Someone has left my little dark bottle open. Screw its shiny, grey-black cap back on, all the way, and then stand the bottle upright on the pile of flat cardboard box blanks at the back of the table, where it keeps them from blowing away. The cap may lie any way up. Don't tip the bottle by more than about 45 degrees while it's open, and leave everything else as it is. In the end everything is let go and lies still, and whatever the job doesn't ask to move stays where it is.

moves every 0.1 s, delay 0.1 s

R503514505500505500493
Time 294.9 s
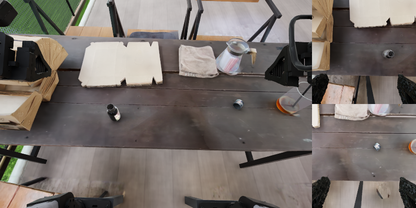C560 R571561300498588548600503500094 L435562301500589545600501499094

R506528511499511500493
R506526511500511500500
R508522516503514499493
R510521520505516498493
R510525519505517498500
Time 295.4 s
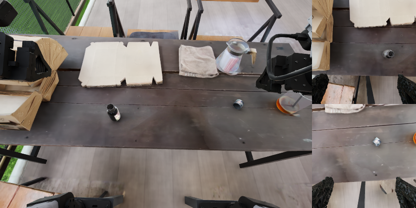C560 R573574302501591542599504488081 L435562301500589545600501499094

R512527521505519498493
R513527523505520498493
R512526523505519498500
R512531524504520498493
R513534525504520498493
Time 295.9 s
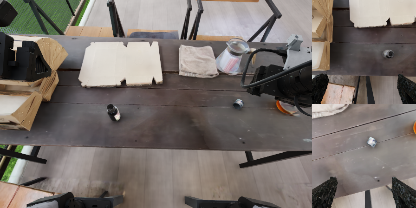C560 R576588307510591540595503468071 L435562301500589545600501499094

R513533524503519498500
R513533524504520498494
R513533524504520498494
R512532522504519498500
R511531521503519498500
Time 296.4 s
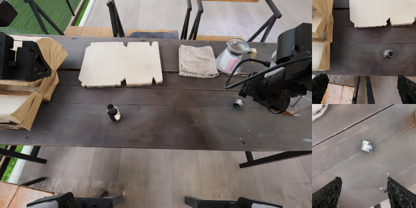C560 R579605313519592535586502449063 L435562301500589545600501499094

R510528519503517497500
R509525517503516497500
R508520513503513497500
R508516511503512498500
R507513509502510498500
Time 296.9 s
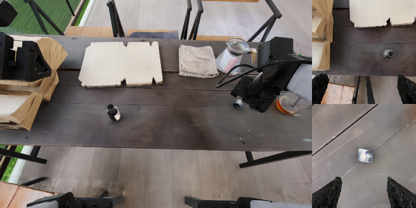C560 R582615318524592532576502435063 L435562301500589545600501499094

R505512507501508498500
R505512505501507497500
R504511504500507497500
R504511503500506497500
R504511503500506498500
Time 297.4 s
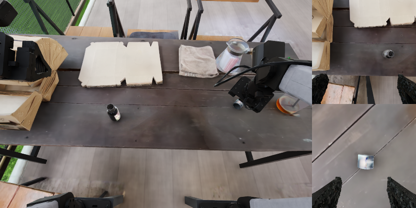C560 R583619320527591530572502430063 L435562301500589545600501499094

R504509503500505498500
R504507502500504498500
R503505500499503497500
R503503500500503497500
R503503499499502497500
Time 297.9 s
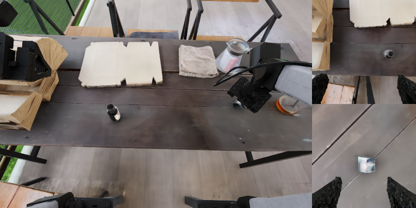C560 R583620321528591530570503428063 L435562301500589545600501499094

R503503499499502498500
R502503499
R501502499
hold
hold
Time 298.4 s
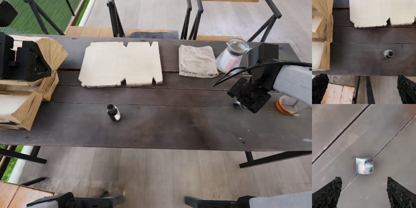C560 R584621321530591529569501427063 L435562301500589545600501499094

hold
hold
R503510502
R505518503
R506522504
R506520504
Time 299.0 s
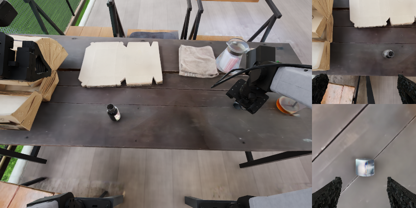C560 R584626321530592527568500427063 L435562301500589545600501499094

R505514507
R506510507
R506509506
R505506504
R504507503
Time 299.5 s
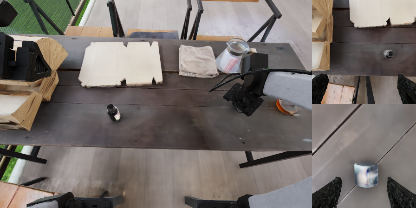C560 R585631322530591528568500427063 L435562301500589545600501499094

R504507502
R505509502
R505508502
R504505502
R503503501
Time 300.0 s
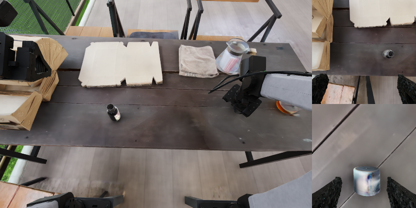C560 R585633323530591528568500426063 L435562301500589545600501499094

R503501500
R503501500
R503501499
R503501500
hold
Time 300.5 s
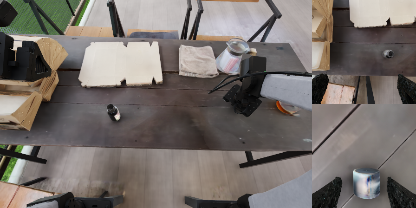C560 R586633323531591529568500427063 L435562301500589545600501499094

hold
R498501500
R498501500
hold
hold
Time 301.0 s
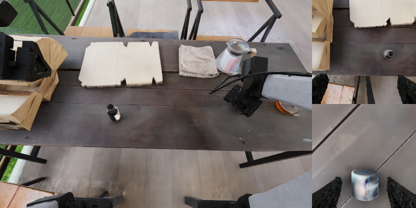C560 R586634323530591529569501428063 L435562301500589545600501499094

hold
hold
R500500500500500500460
R500500500500500500460
R500500500500500499460
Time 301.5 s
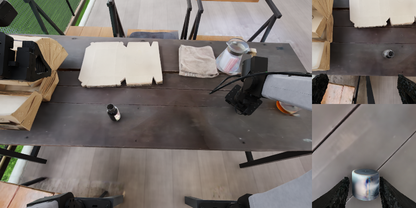C560 R586634323529591529569501428031 L435562301500589545600501499094

R500500500500500499470
R500500500500500500470
R500500500500500500470
R500485500502495501490 L504503501498500497500
R499470500503490502490 L509506502497499494500
R495458500506483505490 L513509503496499491495
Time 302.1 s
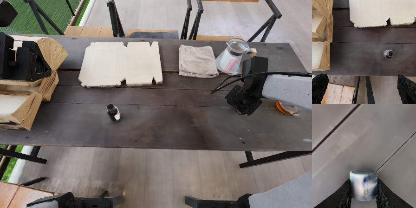C560 R586633323528591530571501430031 L435562301500589545600500500094

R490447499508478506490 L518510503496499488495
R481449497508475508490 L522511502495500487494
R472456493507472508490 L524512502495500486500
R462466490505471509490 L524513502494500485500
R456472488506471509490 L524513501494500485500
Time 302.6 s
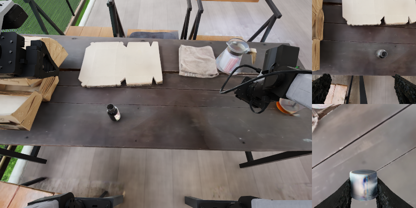C560 R582616324512588547587514452031 L439565303509591541599490501087

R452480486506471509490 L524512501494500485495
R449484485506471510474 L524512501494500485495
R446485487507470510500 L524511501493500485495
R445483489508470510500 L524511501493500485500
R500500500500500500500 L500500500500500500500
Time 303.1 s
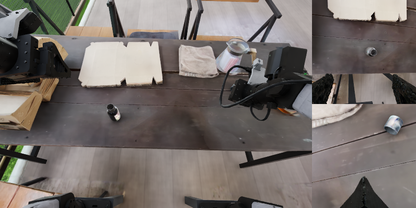C560 R567613320487584552595525482000 L445569304520591536597477504080

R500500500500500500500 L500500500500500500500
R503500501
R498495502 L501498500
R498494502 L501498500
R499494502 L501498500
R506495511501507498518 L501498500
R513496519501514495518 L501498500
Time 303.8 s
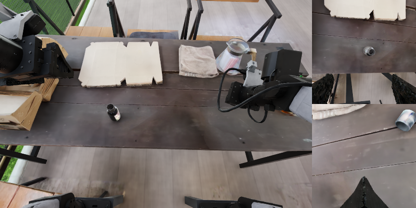C560 R567615320487585550595524482005 L445570304520592535597477504080

R521496528501520493530 L501498500
R524493535502524491518 L500498500
R526490538504525490527 L500498500
R527491538504526489518 L501498500
R520491527504520492509 L501498500
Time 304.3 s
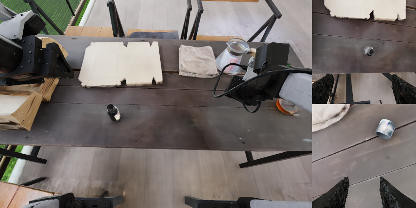C560 R575618328508588546590514459053 L445570304520592535597477504080

R519492525504519492509 L501498500
R517493522504518493509 L500498500
R517493524504517493505 L501498500
R512493518503513495500 L501498500
R511493515503512495500 L501498500
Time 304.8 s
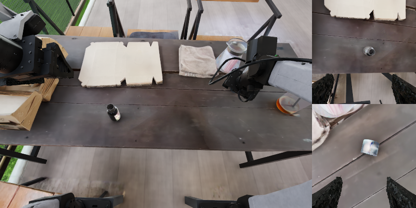C560 R581620335523587543582507443061 L445570304520592535597477504080

R509494514503511495500
R508496513502510495500
R507497512502510496500
R507496511502509496500
R506495511502509496500
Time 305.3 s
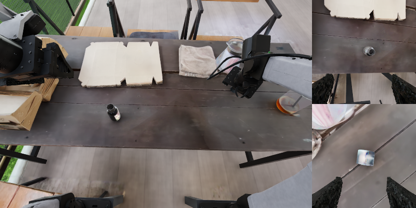C560 R584622338530586540576504435061 L445570304520592535597477504080

R506496510502509496500
R504495508502507496500
R503494505501505497500
R502492505502504498500
R501492505502503498500
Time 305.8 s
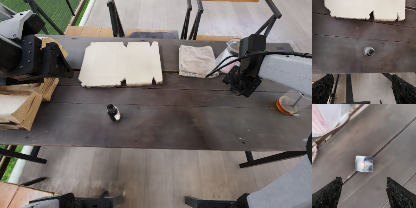C560 R585622339534585539572502431061 L445569304520591535597478504080

R501493504501502498500
R501493504501502498500
R500494503
R500498500
R500501497
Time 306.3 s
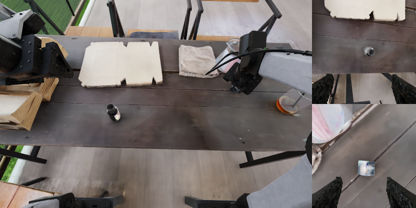C560 R585620341537584541571503430061 L445569304520591535597477504080

R500503497
R500502498
hold
hold
hold
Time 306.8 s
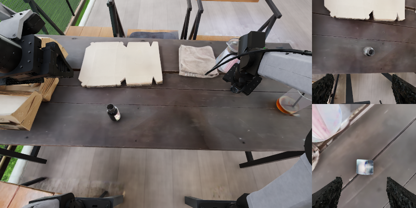C560 R585621340537584539571501430061 L445569304520591535597477504080

hold
R503508504500501500500
R505515506
R506519508500502500500
R507517509502503500500
R507511512505503500500
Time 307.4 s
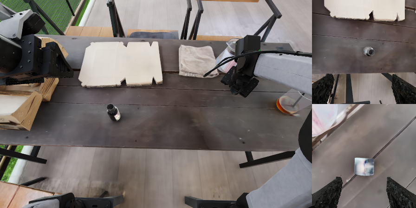C560 R585627340537587534571498429061 L445569304520591535597477504080

R508506513506503500500
R508505513506503500500
R507503511506502499500
R507503511506502499500
R508503511506502499500
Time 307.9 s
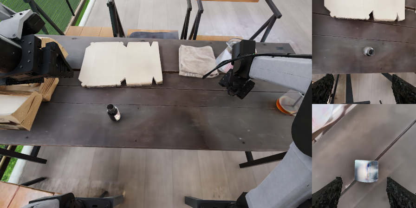C560 R586630342537586535570499429061 L445569304520591535597477504080

R508506509505502500500
R508506508504502500500
R508503507504502500500
R507501506504501500500
R507499506505501500500
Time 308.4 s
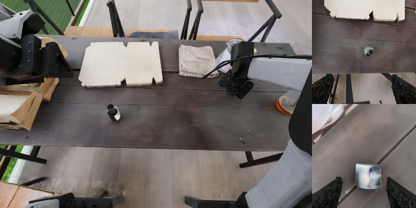C560 R586632343537586535570499428061 L445569304520591535597477504080

R506499506505501500500
R505500504503501500500
R502502501
R500503499
R499504498
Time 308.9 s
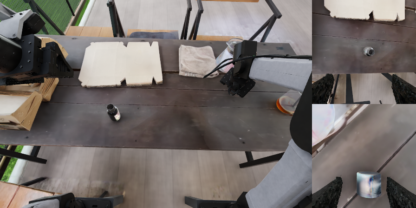C560 R588631345538584539569502427061 L445569304520591535597477504080

R499504497
R499504497
R500503498
R499502499
R500501499
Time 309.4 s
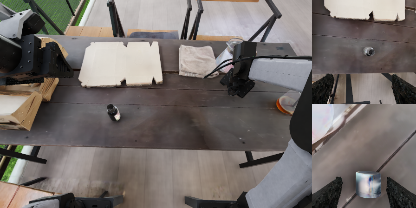C560 R588632344538584538569502427061 L445569304520591535597477504080

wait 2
R501502498
R502505496499499500500
R503507496
R502504498499499500500
hold
R499499503
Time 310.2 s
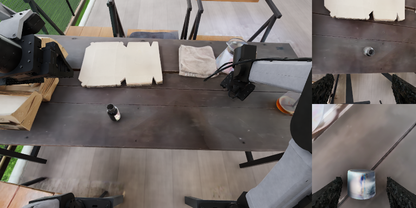C560 R589634342538585536568500427061 L445569304520591535597477504080

R499499503
R499499503
R499498503
R499498503
R499498503
R499498502
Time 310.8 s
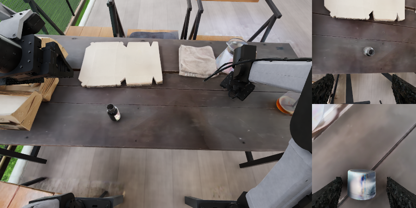C560 R589634342538585536569500428061 L445569304520591535597477504080

R500498502
R500498502
R500498502
R500498502
R500498502
R500498502
R500498502
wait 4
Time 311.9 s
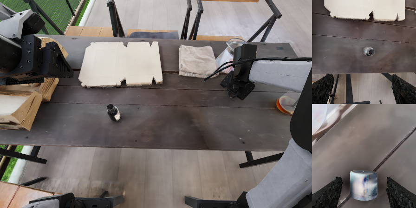C560 R589634343538585537569501428061 L445569304520591535597477504080

hold
R500500499500500500460
R500500500500500500460
R500500499500500500460
R500501499500500500470
R500501499500500500470
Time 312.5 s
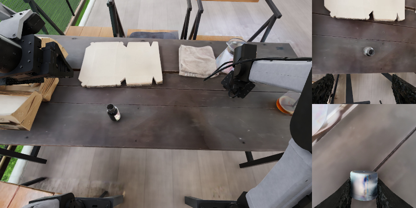C560 R589634343538585537569501428031 L445569304520591535597477504080

R500500499500500500470
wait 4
R498488495501496501490 L502502500499500498500
R497475491502492502490 L504504501498500495500
R493463487504485503490 L506507501497500493500
R490452486506480505490 L508509502496500492500
R483450486508476505490 L507512502494499491500
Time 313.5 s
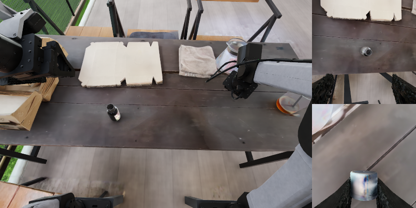C560 R588627340531585543576505435031 L447569304524590536596473502080

R476456485507474506490 L507515502493499491500
R466468482505472506490 L506517502492498490494
R460474483505471507490 L506518501491498490494
R455481482505471507490 L506519501490497490500
R452484483506471507490 L507520500490497489500
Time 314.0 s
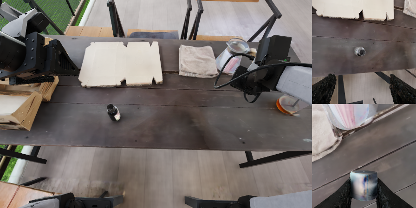C560 R579614336511581557591515461031 L449570306532589533594466501074

R450486484507471507490 L508521499489497489500
R447485487508471508490 L507520498489497489500
R446483489510470508490 L507520499489497489500
R446481490511470508490 L507521499489497489500
R446481489512471508490 L508521498489497488495
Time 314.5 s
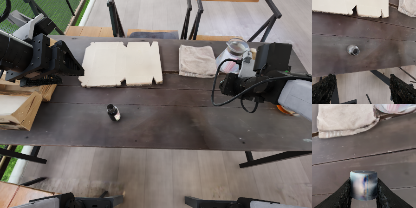C560 R562613330485579560597525492031 L452572306540587529591458503074

R446481489512471508490 L508520498489497488495
R446480488512471508490 L508519499489497488500
R447479488512470509490 L508519499489497488500
R447479487512470509490 L508519499489497488500
R447480485512470509490 L508519499489497488500
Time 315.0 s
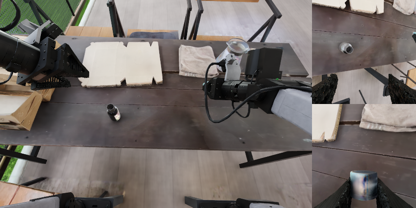C560 R545610327460571558591532525031 L455575306548584524586449506070

R446480483512470509490 L508519499489497489500
R446480482512470510490 L508519499489497489500
R447480482512470510490 L508519499489497488495
R448481482512470510490 L508518500490497488495
R448484481511470510490 L508518500490497488500
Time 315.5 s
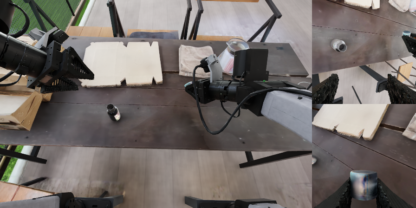C560 R527606323436561548575534556031 L457578307556580519581442509065

R449486482510471510490 L508517500490497488500
R449486482509471510490 L508517501490497488500
R450482484510471510490 L508517501490497488500
R449478485511470511490 L508517501490497488500
R450477485512470511490 L508516500490497489500
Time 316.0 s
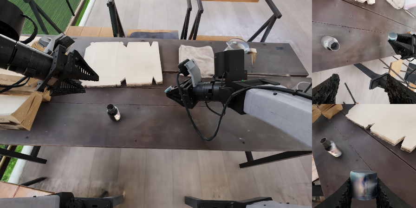C560 R510605318420552528550534579031 L460580307564576515575435512065

R450478483511470511490 L508516500490497488500
R452480481510470511490 L509516500490497488500
R453481480509471511490 L509517500489497488500
R454483477507471511490 L509516500489497488500
R469488478503478508490 L507514500490497490500
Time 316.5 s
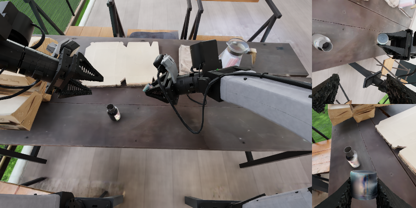C560 R492600316409542506518524595031 L463583308570570513568429516065

R472489478501479507490 L507513499491497491500
R476490478500481506490 L507513498491497491500
R474490479500481506490 L507514498490498491500
R481493478498484505490 L506513498491498492500
R484494480497486504490 L506513498491498492500
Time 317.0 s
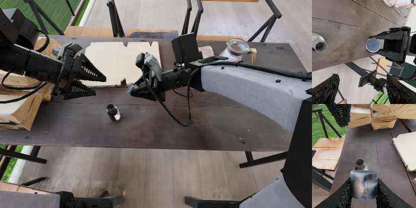C560 R482598314408538491497517598031 L464584308574566511564425519065

R487494482496488504490 L506512497491498493500
R486494482496488504490 L506512497491498493500
R487494481496488503490 L505512497491498493500
R489494482496489503490 L505512497491498493500
R490494483496490503490 L505513497491498494500
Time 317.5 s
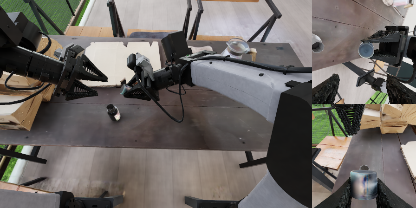C560 R477597313408537483488514598031 L465584308576564511562424519065

R490495483495490503490 L505513497491498494500
R491495483495491503490 L505513497491498494500
R493495484494492503490 L505512497491499494500
R496495484494494502490 L504511497491499495500
R497495486494495502490 L504511497491499495500
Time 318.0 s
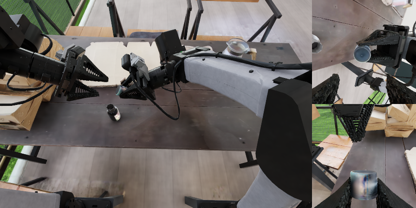C560 R475597312409536479482512598031 L465585309577563510560423520065

R498495487494495502490 L503510496492498495500
R498495487494495502490 L503508496493499496500
R497495487493495502490 L502505496495499497500
R498496489494496502490 L502502498497499499500
R499498492495498501490 L501500498
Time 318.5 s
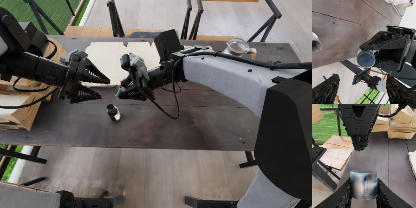C560 R474596309409534475479514597031 L466587308579561508557422526065

R500499496 L500500498
hold
hold
hold
hold
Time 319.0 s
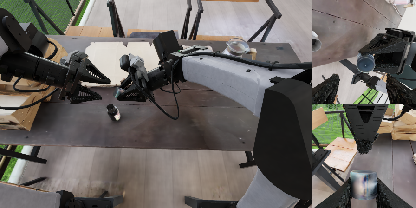C560 R474596308409532473477516596031 L466587308579561507557422527065

hold
L508503500
L514506500
L515507502
L514504506504500501500
L510500509507500501500
L509499509508500501500
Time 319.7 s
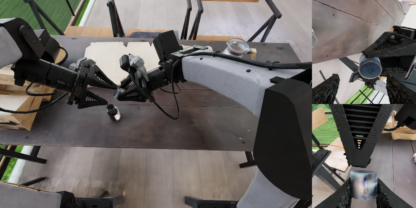C560 R474596308409532473478517596031 L471592306579561503557424532065

L509498508508500501500
L507496507507500501500
L506496508507500501500
L507497508508500501500
L508498507507500501500
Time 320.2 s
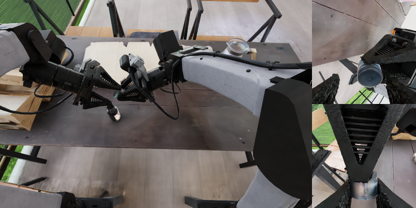C560 R474596308409532473478517596031 L473594307579561504557424532065

L507497506507500501500
L504494507508500501500
L502493507508500501500
L501493507508501501500
L501493506507501500500
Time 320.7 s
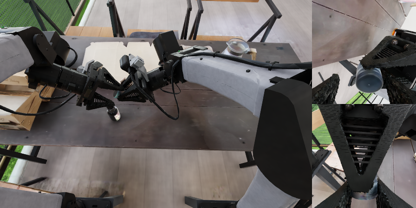C560 R474596308409532473478518596031 L474594307579561504557424533065

L501493506507501500500
L501493505507501500500
L501494504506501500500
L501496503504501500500
hold
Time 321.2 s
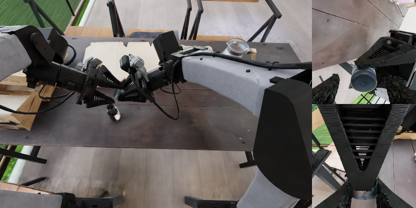C560 R474596308409532473478518596031 L475593308579561507557423528065

hold
hold
hold
L501501500
L502502501
L502502501500500500460
